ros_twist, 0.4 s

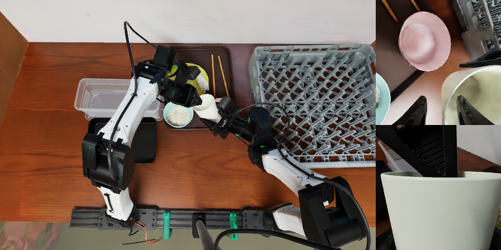R 345 -30 171, 54 80 -27, 82 -57 -3, 66. L 379 13 188, 2 -69 -72, -44 -66 61, 25. Camera 38 35 903, 34 1 -94, 1 -100 -1

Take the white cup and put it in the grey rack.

right_twist: {linear: {x: -0.029, y: -0.055, z: 0.012}, angular: {x: -0.02, y: 0.03, z: 0.00}}
right_gripper: {position: 0.026}
left_twist: {linear: {x: 0.028, y: 0.046, z: 0.098}, angular: {x: 0.01, y: 0.01, z: 0.01}}
left_gripper: {position: 0.026}
